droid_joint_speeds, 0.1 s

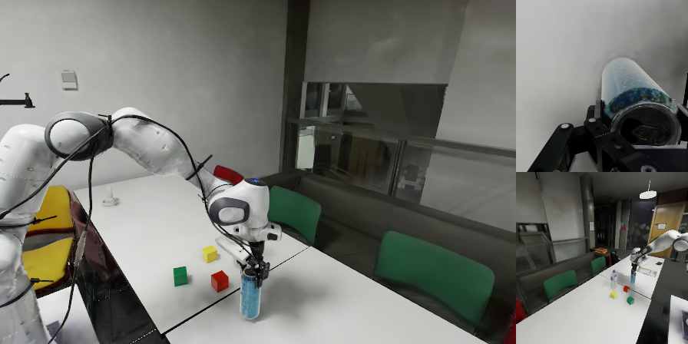R joints -4 27 -20 -110 11 133 -29, 570 -237 144, -3 0 -100, -2 100 0, 66. Camera 94 -772 751, 64 70 -31, 74 -67 3

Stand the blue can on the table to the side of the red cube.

[-0.02, 0.02, 0.02, -0.04, 0.05, 0.09, -0.05, 0.25]
